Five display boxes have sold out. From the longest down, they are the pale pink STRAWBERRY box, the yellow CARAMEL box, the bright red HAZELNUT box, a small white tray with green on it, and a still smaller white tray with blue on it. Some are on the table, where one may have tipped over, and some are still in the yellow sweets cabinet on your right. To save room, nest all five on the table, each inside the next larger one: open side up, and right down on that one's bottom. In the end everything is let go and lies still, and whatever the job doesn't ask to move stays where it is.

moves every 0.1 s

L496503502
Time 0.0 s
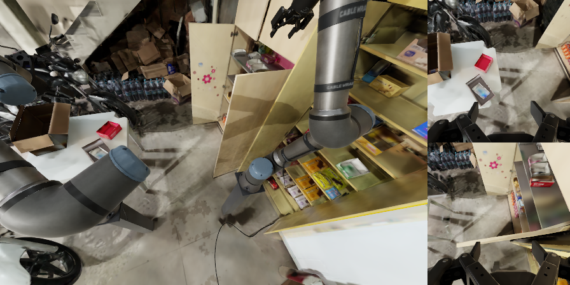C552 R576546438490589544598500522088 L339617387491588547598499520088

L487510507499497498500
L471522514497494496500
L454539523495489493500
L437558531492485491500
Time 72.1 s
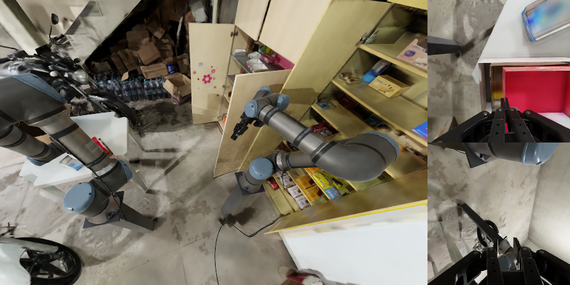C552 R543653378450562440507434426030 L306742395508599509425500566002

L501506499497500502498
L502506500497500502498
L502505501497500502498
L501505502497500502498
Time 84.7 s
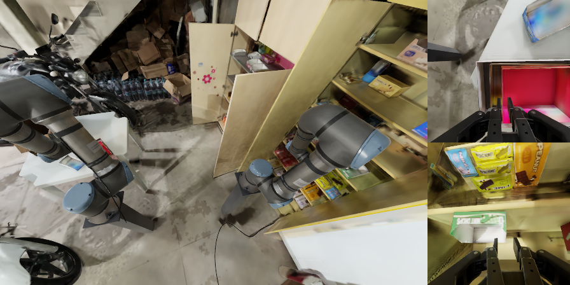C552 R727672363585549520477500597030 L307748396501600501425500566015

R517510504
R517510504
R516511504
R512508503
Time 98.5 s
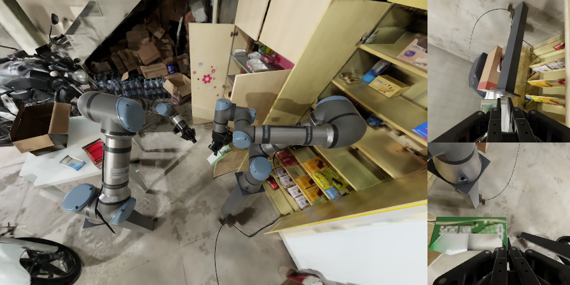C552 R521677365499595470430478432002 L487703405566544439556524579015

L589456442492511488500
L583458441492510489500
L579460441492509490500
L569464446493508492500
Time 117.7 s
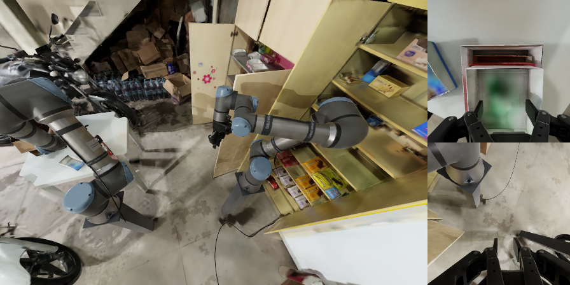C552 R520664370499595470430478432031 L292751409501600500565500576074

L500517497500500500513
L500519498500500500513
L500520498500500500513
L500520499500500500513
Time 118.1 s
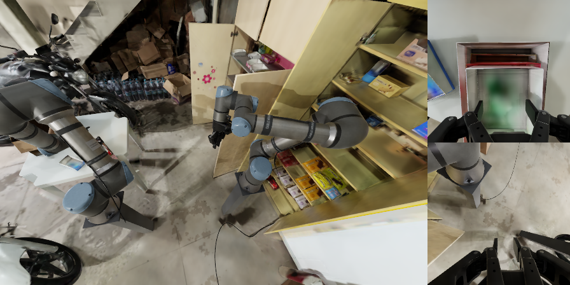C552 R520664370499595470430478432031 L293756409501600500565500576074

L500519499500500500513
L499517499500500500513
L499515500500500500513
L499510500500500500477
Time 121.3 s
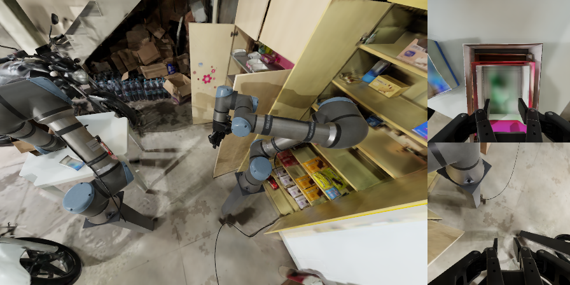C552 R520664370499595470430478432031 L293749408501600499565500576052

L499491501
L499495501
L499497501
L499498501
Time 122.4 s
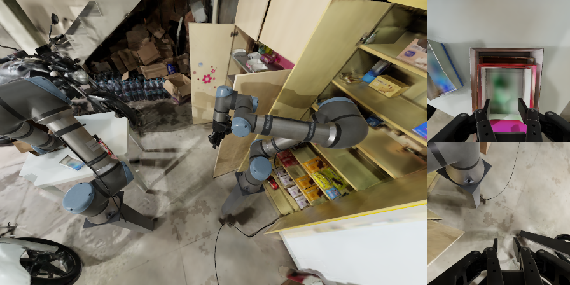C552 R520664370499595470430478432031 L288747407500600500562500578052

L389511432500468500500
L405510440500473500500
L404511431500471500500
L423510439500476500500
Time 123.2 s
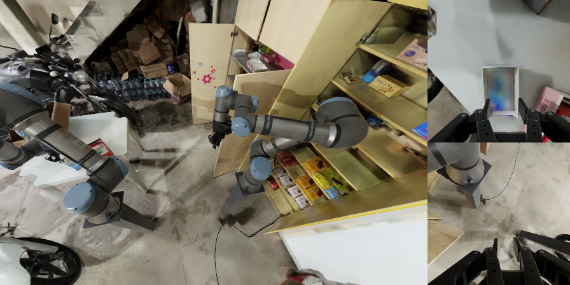C552 R520664370499595470430478432031 L254750384500600500531500595052

L497503496
L499503498
L500502499
hold
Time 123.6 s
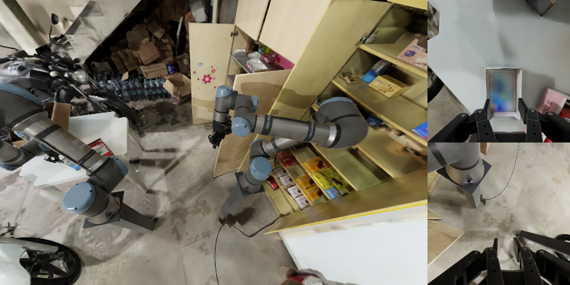C552 R520664370499595470430478432031 L253751383500600500530500595052

hold
hold
hold
L501505500500500500472
L501510500500500500472
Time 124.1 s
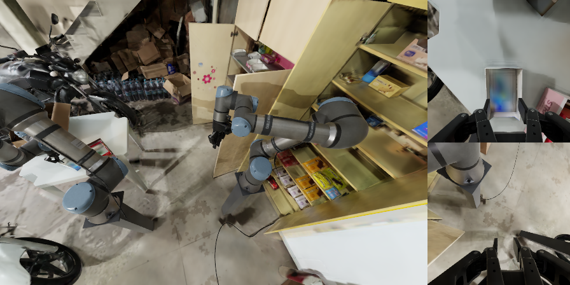C552 R520664370499595470430478432031 L253751383500600500530500595052

L501514500500500500472
L501518500
L501519500500500500482
L501520500
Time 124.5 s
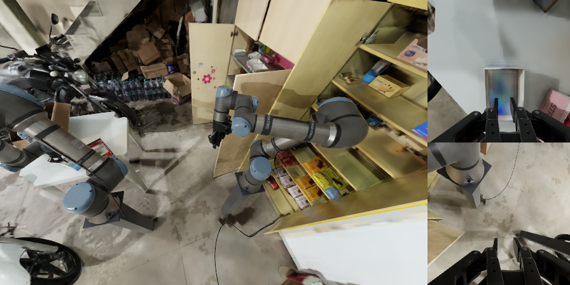C552 R520664370499595470430478432031 L253755383500600500530500595024

L500520500
L500520500
L500520500
L500520500
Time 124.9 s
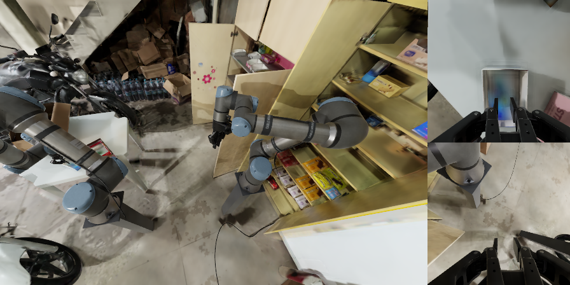C552 R520664370499595470430478432031 L253760383500600500530500595024

L500518500
L500516500
L500511501500500500540
L499507501500500500540
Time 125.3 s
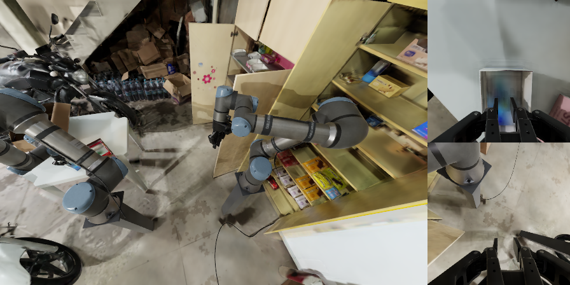C552 R520664370499595470430478432031 L253764383500600500530500595024

L499504501500500500540
L500502500500500500540
L500501500500500500540
L500500500500500500540
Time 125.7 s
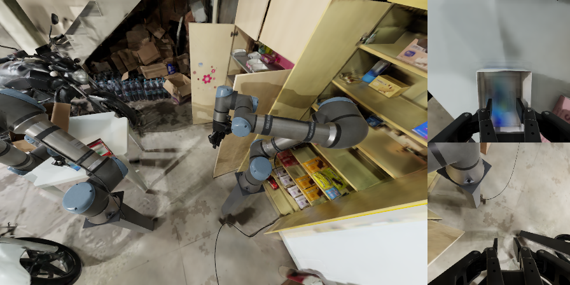C552 R520664370499595470430478432031 L253765383500600500530500595045

L500500500500500500540
L500500500500500500540
L500500500500500500540
L500500500500500500540
L500500500500500500540
L500500500500500500540
L500500500500500500540
L500500500500500500540
L500500500500500500540
L500500500500500500540
L500500500500500500540
L500500500500500500540
L500494500500500500540
L500489500500500500540
L500483500500500500540
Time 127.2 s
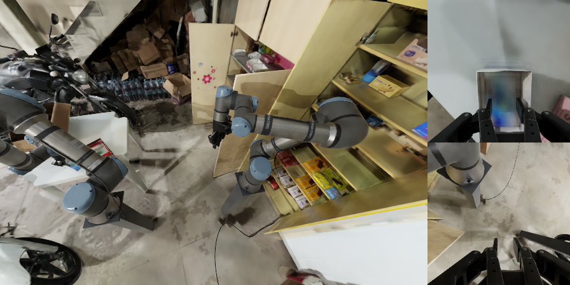C552 R520664370499595470430478432031 L253764383500600500530500595045

L500478500500500500540
L500476500500500500540
L500475500500500500540
L500475500500500500540
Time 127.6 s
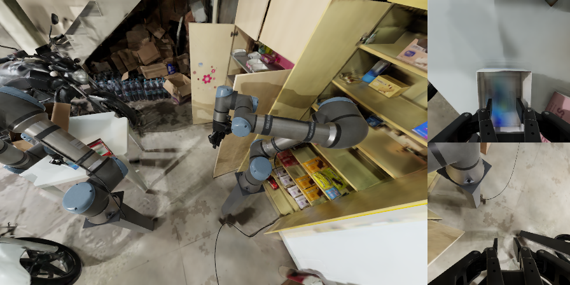C552 R520664370499595470430478432031 L253759383500600500530500595045

L500475500500500500540
L500475500500500500540
L500475500500500500540
L500474500500500500540
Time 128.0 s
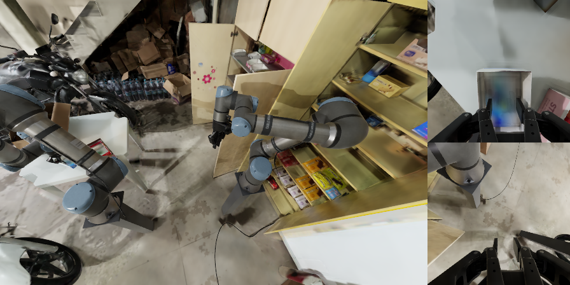C552 R520664370499595470430478432031 L253754383500600500530500595045

L500474500500500500540
L500474500500500500540
L500475500500500500540
L500475500500500500540
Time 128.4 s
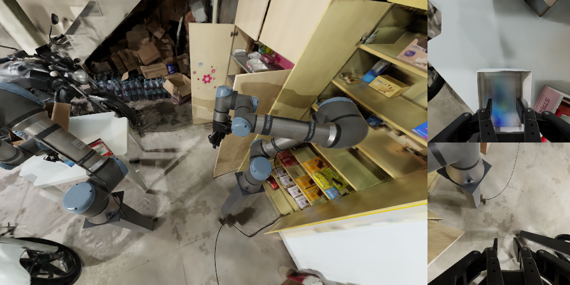C552 R520664370499595470430478432031 L253748383501600500530500595045

L500475500500500500540
L499480500500500501540
L499485501500500501540
L499490501500500501540
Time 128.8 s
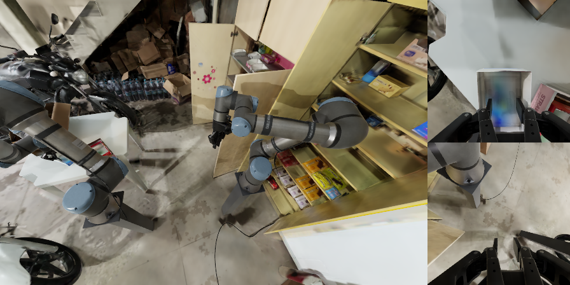C552 R520664370499595470430478432031 L253743383501600500530500595045

L499494500500500500540
L499496500500500500540
L499497500500500500540
L499497500500500500540
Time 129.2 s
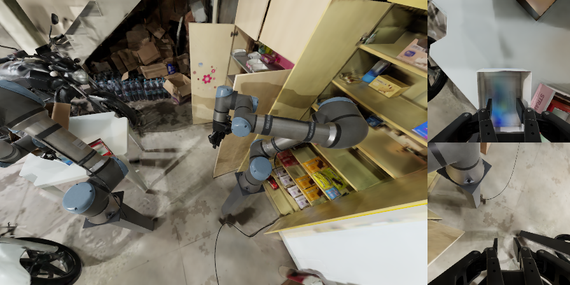C552 R520664370499595470430478432031 L253743383501600500530500595045

L499498500500500500540
L499499500500500500540
L500500500500500500540
L500500500500500500540
L500501500500500500540
L511501509500504500540
L539500531500512501540
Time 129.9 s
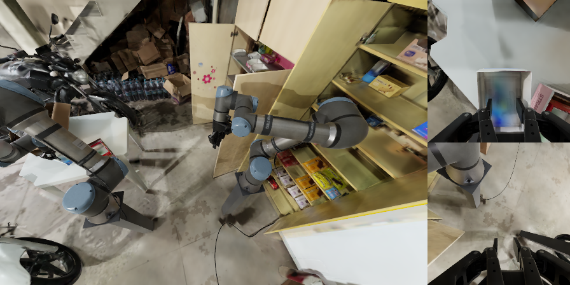C552 R520664370499595470430478432031 L254742384501600500531500595045

L576500556500524501540
L611499574501533501540
L596499562500529501540
L603499558500530500540
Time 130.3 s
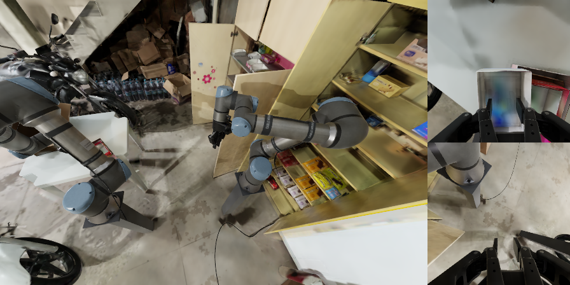C552 R520664370499595470430478432031 L274742398500600500551500586045

L587500544500524500540
L564500530500518500540
L542500518500511500540
L524500509500506500540
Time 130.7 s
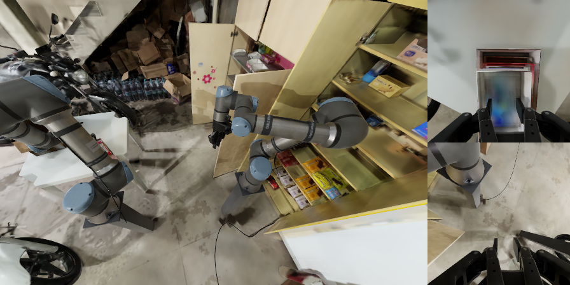C552 R520664370499595470430478432031 L291741407500600500564500577045

L512500504500503500540
L506501502500502500540
L503501501500501500540
L502501500500500500540
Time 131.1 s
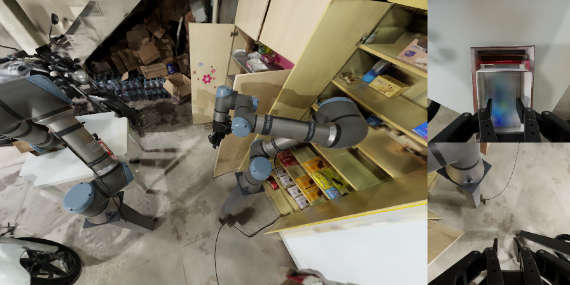C552 R520664370499595470430478432031 L293741408499600500566500575045

L501501500500500500540
L500500500500500500540
L500500500500500500540
L499500500500500500540
L499505500500500500540
L500510500500500500540
L500515499500500500540
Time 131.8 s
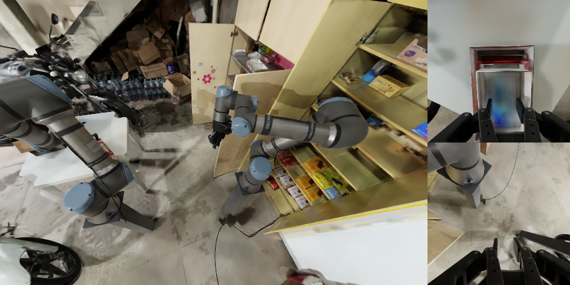C552 R520664370499595470430478432031 L293742408499600500566500575045

L500519499500500500540
L501516499500500500540
L501516499500500500540
L501515499500500500540
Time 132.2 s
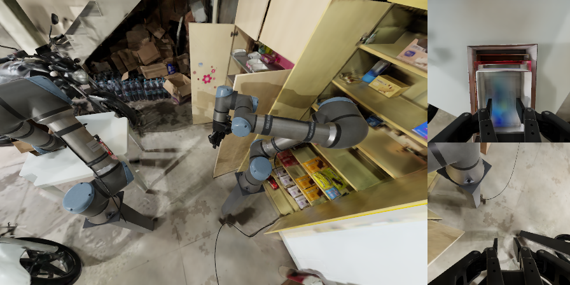C552 R520664370499595470430478432031 L293745408499600501566500575045

L501514499500500499540
L500514499500500499540
L500514499500500499540
L500513500500500500540
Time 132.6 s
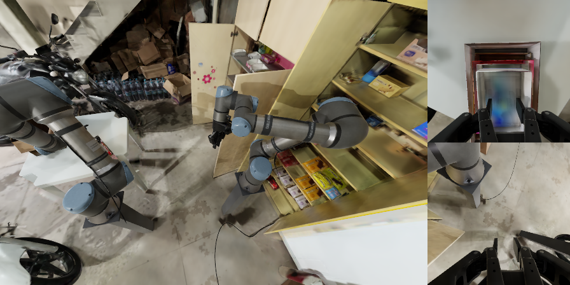C552 R520664370499595470430478432031 L293749408500600501566500575045

L499510500500500500540
L499509501500500500540
L498509501500500500540
L498509501500500500540
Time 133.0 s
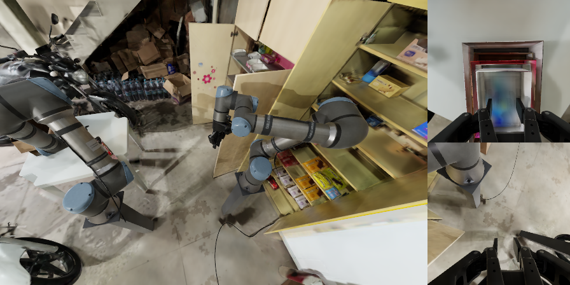C552 R520664370499595470430478432031 L293751408499600501566500575045

L497508502500500500540
L498508502500500500540
L498507502500500500540
L498507501500500500540
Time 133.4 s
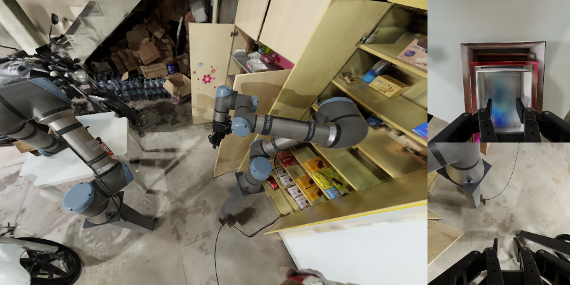C552 R520664370499595470430478432031 L293753408499600501566500575045

L499506501500500500540
L499506501500500500540
L499506501500500500540
L499505501500500500540
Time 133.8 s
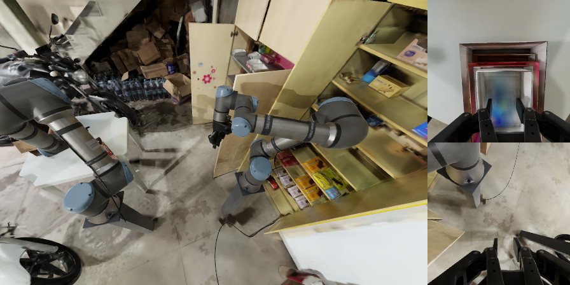C552 R520664370499595470430478432031 L292754408499600501566500575045

L499505500500500500540
L499505500500500500540
L500505500500500500540
L500505500500500500540
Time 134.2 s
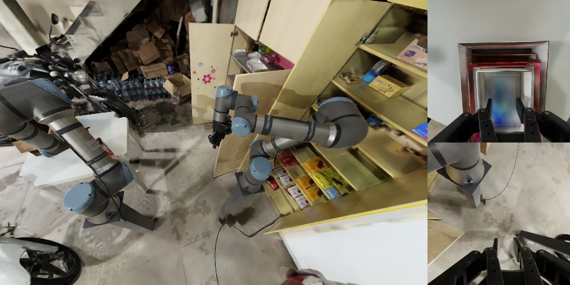C552 R520664370499595470430478432031 L292755408499600501566500575045

L500505500500500500540
L500505500500500500540
L500505500500500500540
L500505500500500500540
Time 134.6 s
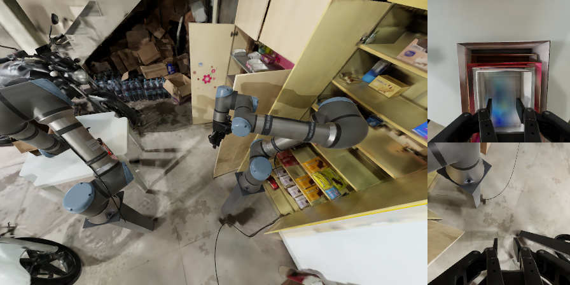C552 R520664370499595470430478432031 L292756408499600501566500575045

L500504500500500500540
L500503500500500499540
L500502500500500499540
L500502500500500499540
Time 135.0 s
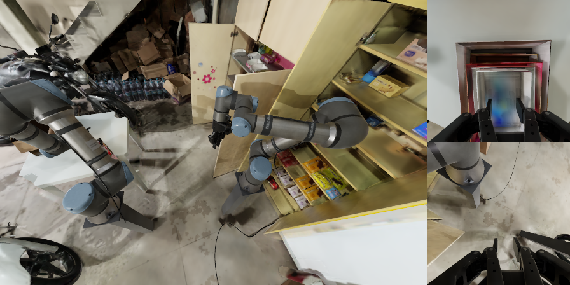C552 R520664370499595470430478432031 L292757408499600501566500575045

L500501500500500500540
L500501500500500500540
L500501500500500500540
L500500500500500500540
L500500500500500500540
L499499500500500500540
L500499500500500500540
L500504499500500500540
L501508499500500500540
L501510499500500500540
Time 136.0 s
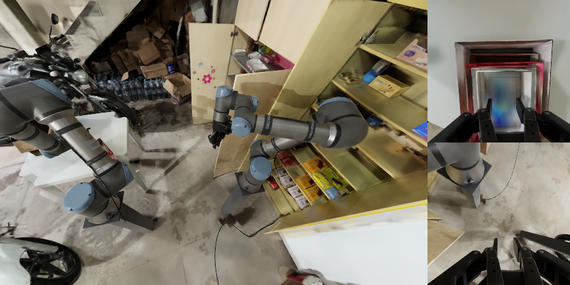C552 R520664370499595470430478432031 L292758408500600501566499575045

L501512499500500500540
L501509499499500500479
L501507499499500500479
L501504499500500500479
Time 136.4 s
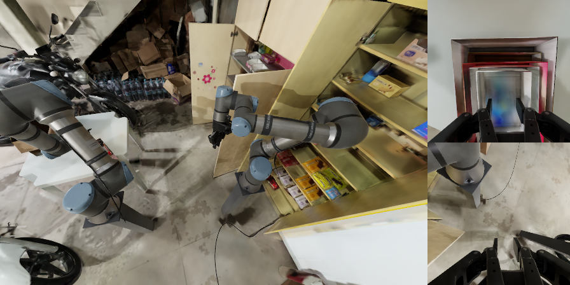C552 R520664370499595470430478432031 L293760408500600501566500575045

hold
hold
hold
L501496500
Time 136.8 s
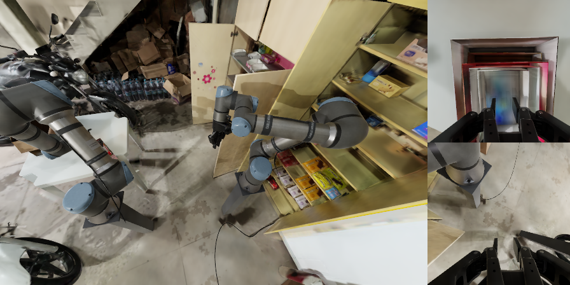C552 R520664370499595470430478432031 L293760408500600501566500575028

L501490500500500500492
L500485500
L499480500
L499478500
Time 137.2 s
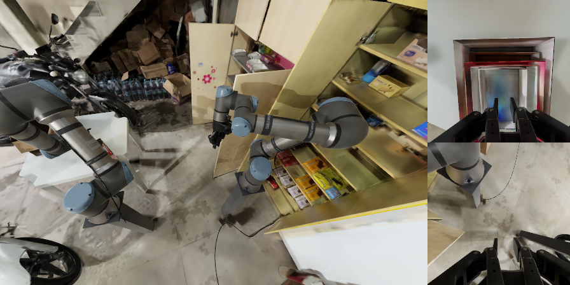C552 R520664370499595470430478432031 L293758408500600501566500575024

L499477500
L499477500
L499477500
L499477501
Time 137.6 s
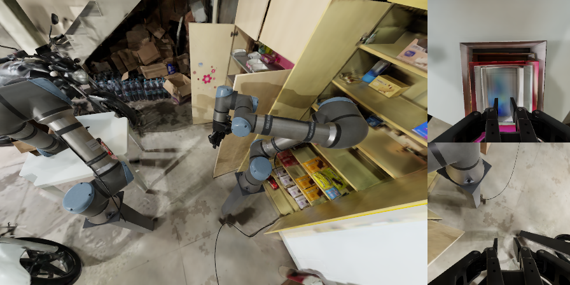C552 R520664370499595470430478432031 L293753408500600501566500575024

L499477501
L500477501500500500540
L500477500500500500540
L500477500500500500540
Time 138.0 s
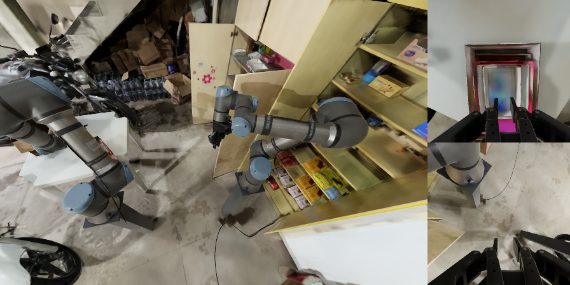C552 R520664370499595470430478432031 L293748408500600501566500575029

L499477501500500500540
L499477501500500500540
L499477501500500500539
L499476501500500501525
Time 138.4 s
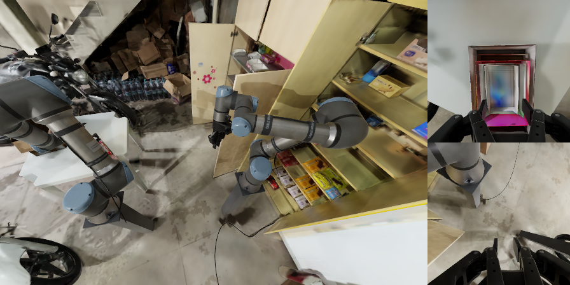C552 R520664370499595470430478432031 L293743408500600500566500575067

L499476501500500501524
L499481501500500501518
L499486501500500501505
L499491501
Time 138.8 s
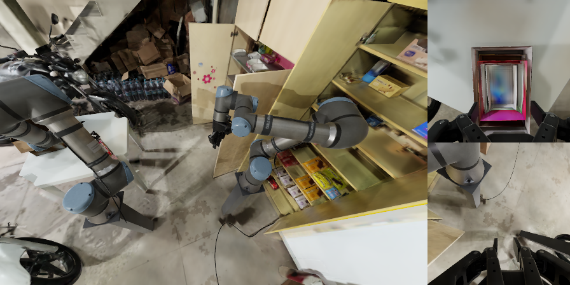C552 R520664370499595470430478432031 L293739408500600500566500575088

L498494501
L498496501
L498497501
L499497501
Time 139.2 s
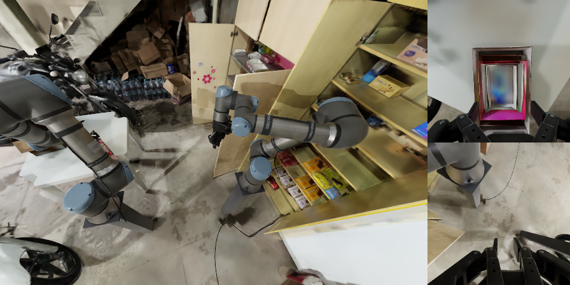C552 R520664370499595470430478432031 L293738408500600500566500575088

L499498501
hold
hold
hold
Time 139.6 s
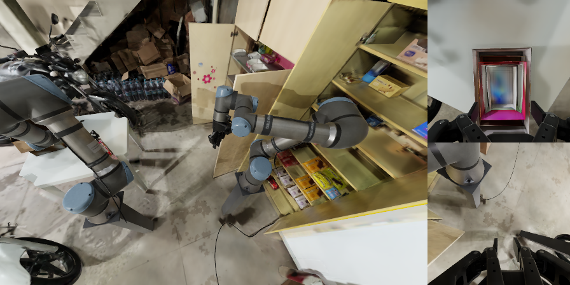C552 R520664370499595470430478432031 L292737408499600501566500575088

hold
hold
hold
hold
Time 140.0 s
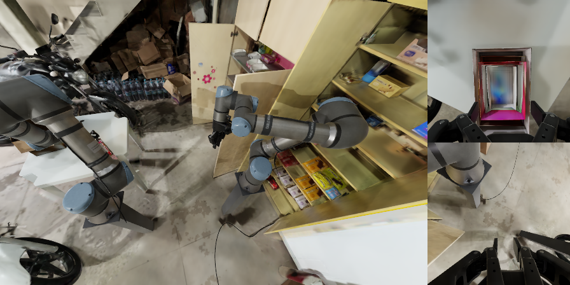C552 R520664370499595470430478432031 L292737408499600501566500575088

hold
hold
hold
hold
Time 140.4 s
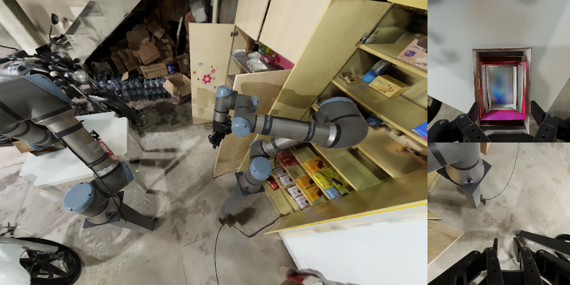C552 R520664370499595470430478432031 L292737408499600501566500575088

hold
hold
hold
